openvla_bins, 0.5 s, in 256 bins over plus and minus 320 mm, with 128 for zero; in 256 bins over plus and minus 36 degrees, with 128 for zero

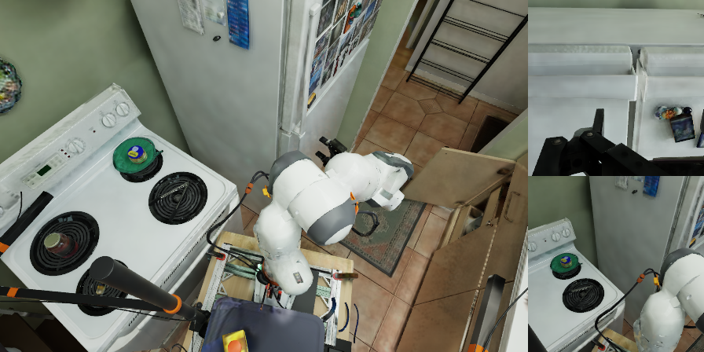R 206 -116 1080, -72 -60 35, 0 -51 -86, 88. Camera 1138, 0 -51 -86

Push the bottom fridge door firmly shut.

128 128 128 128 128 128 254
